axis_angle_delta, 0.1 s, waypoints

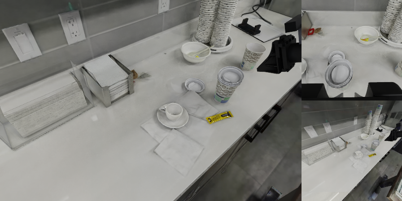R 468 -9 193, 83 4 -55, 4 -100 -1, 22. Camera 303 622 592, 52 -43 -74, -62 -78 2

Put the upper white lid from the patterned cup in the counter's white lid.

position: 1.5 -0.1 -1.6; rotation: -0.40 0.21 0.89 1.1; gripper: 2.3
